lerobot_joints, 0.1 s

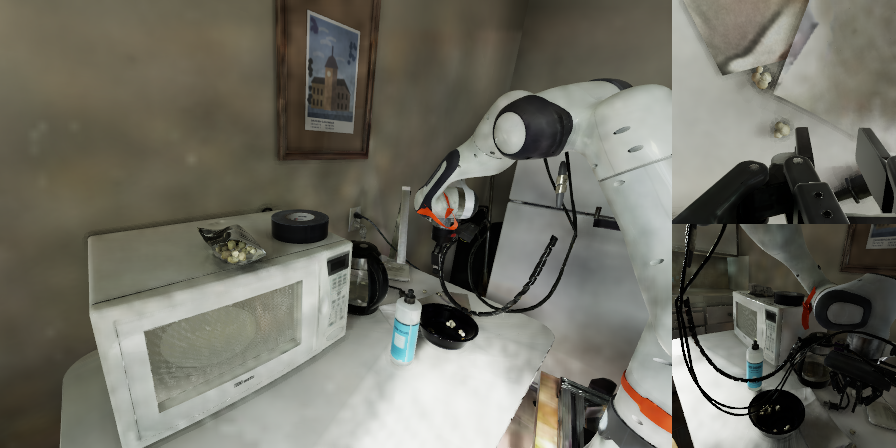R joints -15 32 -29 -108 21 136 -60, 472 -424 127, -1 -1 -100, -9 100 -1, 32. Camera 190 538 573, 59 -75 -30, -77 -64 5
{"j1.pos": -14.8, "j2.pos": 32.2, "j3.pos": -28.8, "j4.pos": -107.6, "j5.pos": 20.8, "j6.pos": 136.0, "j7.pos": -60.2, "grip.pos": 36}

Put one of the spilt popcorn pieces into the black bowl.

{"j1.pos": -17.1, "j2.pos": 39.0, "j3.pos": -26.8, "j4.pos": -101.1, "j5.pos": 24.5, "j6.pos": 135.9, "j7.pos": -57.1, "grip.pos": 36}
